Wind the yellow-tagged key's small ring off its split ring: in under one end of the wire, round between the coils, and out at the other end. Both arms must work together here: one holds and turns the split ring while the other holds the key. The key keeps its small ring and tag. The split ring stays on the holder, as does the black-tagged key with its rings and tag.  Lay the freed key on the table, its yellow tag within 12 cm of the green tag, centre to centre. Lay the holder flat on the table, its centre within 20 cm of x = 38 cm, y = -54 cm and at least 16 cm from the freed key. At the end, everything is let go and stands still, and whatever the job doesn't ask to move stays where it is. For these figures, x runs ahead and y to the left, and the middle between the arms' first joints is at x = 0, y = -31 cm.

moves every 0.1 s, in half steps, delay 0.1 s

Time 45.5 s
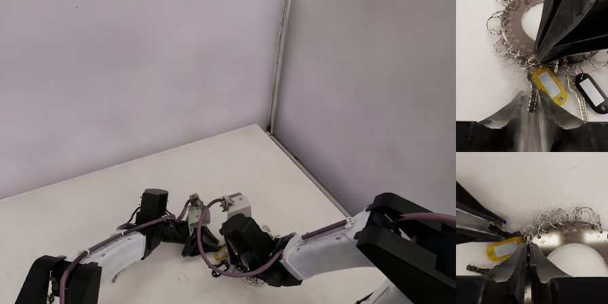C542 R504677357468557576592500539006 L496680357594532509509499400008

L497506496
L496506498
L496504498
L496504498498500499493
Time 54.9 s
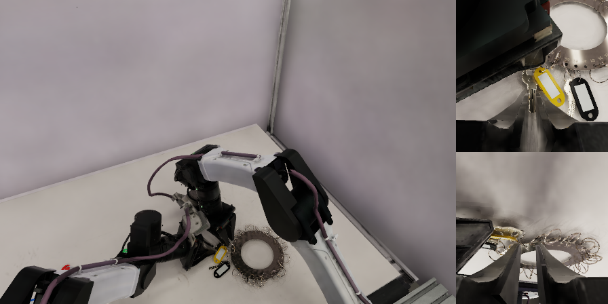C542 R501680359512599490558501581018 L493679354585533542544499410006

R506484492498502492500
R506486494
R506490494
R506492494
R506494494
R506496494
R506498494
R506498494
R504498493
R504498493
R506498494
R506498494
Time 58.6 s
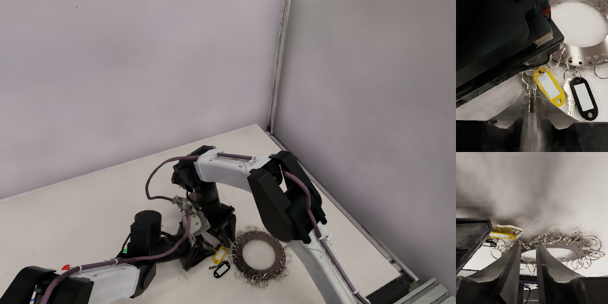C542 R502680358516598488559500581018 L493679354585533541544498410006

R497498494476478519500 L503498504
R498498492472472523500 L503498504
R502498492469472524500 L503498504
R506498494467472523500
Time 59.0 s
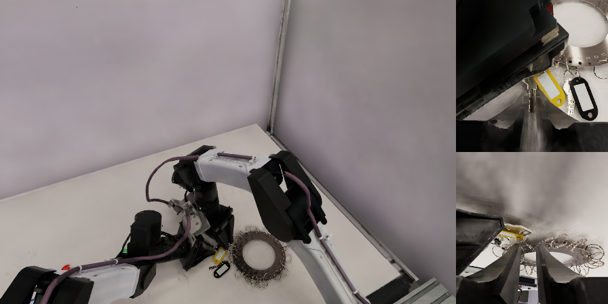C542 R500680357510598481548512587018 L493679354585533541544498410006

R508496493465472522500 L501498503
R509498491464470521500
R509500487464468521500
R510500490468472517495 L500498504
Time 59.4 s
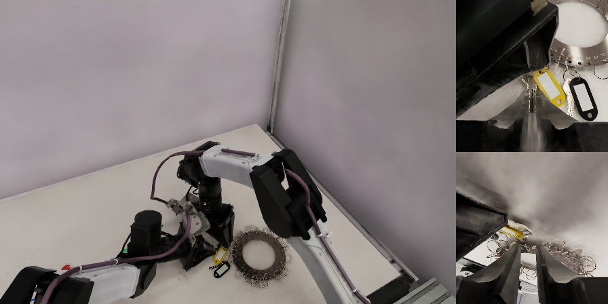C542 R500681357503596471535526590018 L493679354585533541544498410006

R509498491474476515495
R509496491479484509500 L500498504
R508496493483490507500 L500498504
R509496491486496504500 L503498504
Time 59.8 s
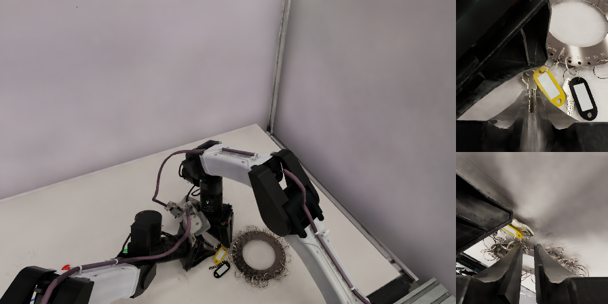C542 R500681357502594465524533591014 L493679354585533541544498410006

R511498492487500502500
R511498492487500502500
R511498492487500502500
R510498494488500501500
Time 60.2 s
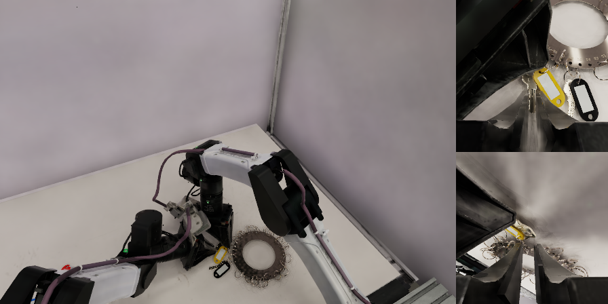C542 R501681357501593463523536590014 L494679354585533541544498410006

R506500494493500501500
R500498496
R497498496
hold
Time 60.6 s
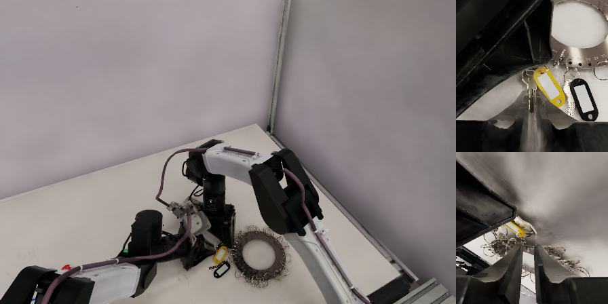C542 R502681356501591460523539589014 L494679354585533541544498410006

hold
hold
R498498499501500498495
R499498497501500498495
R499498497501500498493
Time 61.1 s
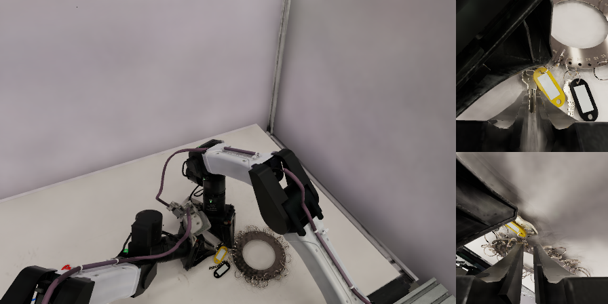C542 R502681356501591459523539589011 L494679354585533541544498410006

R500498500501502498494
R500498500501502498495
R499498502503502499495
R499498502502500501495
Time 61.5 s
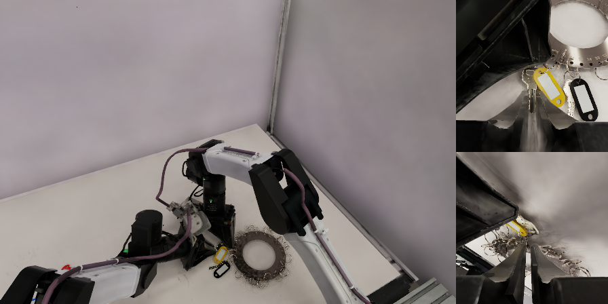C542 R502681356501591459524540589007 L494679354585533541544498410006

R499500506508504498495
R500500509512508495504
R501498512521516491500
R501496514528522485500
R500494516534526484500
R498494517537526481500
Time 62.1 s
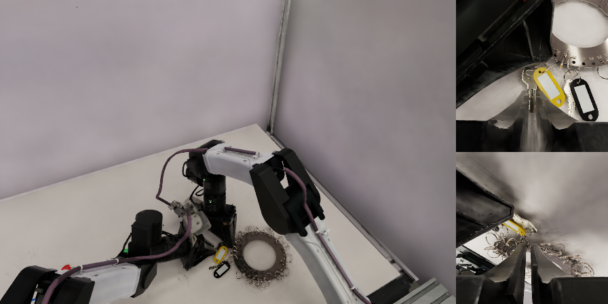C542 R502680356503593463532534588007 L494679355585533541544498410006

R498492517539528482500
R499492520541528483500
R499492520540530485500
R499494520540530485500
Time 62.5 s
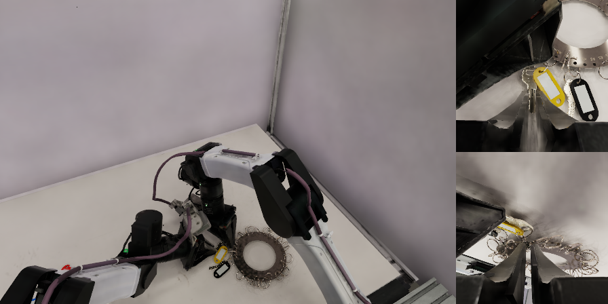C542 R502680357508596475545519587007 L494679354585533541544498410006

R496494516534528487500
R495494513530524491500
R493494512523516494500
R496496512519510499500
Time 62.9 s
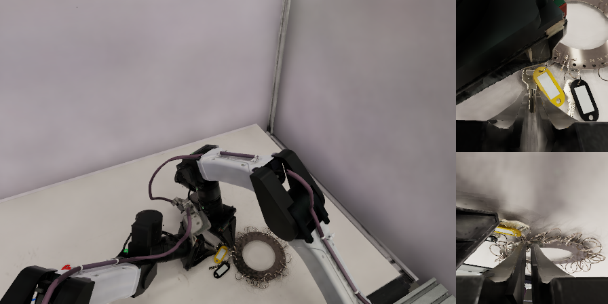C542 R502680357514598484557505582007 L494679354585533541544498410006

R496496512515504501500
R496496512512502502500
R493496512512502502500
R494496511510500503500
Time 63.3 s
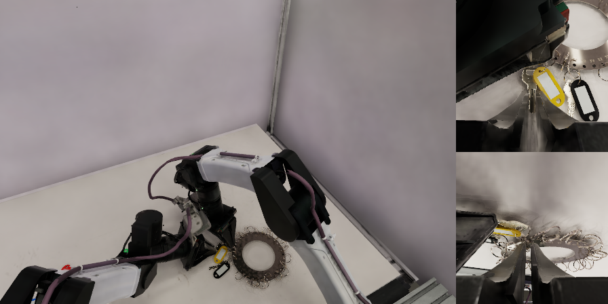C542 R502680357514598487559502581007 L494679354585533541544498410006

R495496509508500502500
R497496505
R498498504
hold
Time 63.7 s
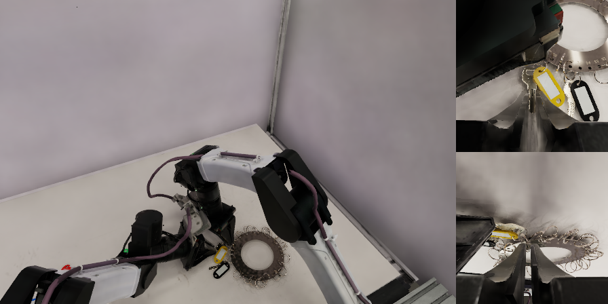C542 R502680359513599491559500581007 L494679354585533541544498410006

hold
hold
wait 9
R499498497500500500514
R499498497500500500508
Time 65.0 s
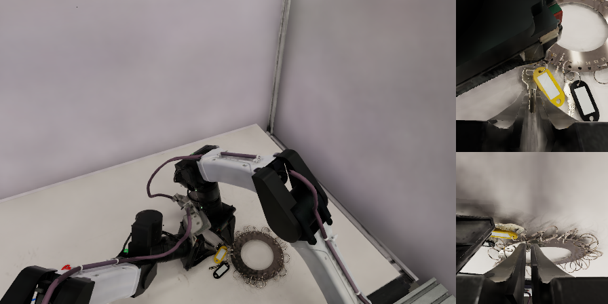C542 R502680358513599491559500581008 L494679354585533541544498410006

R497500494498500499506
R495500493
R497502494
R497504496498500499500
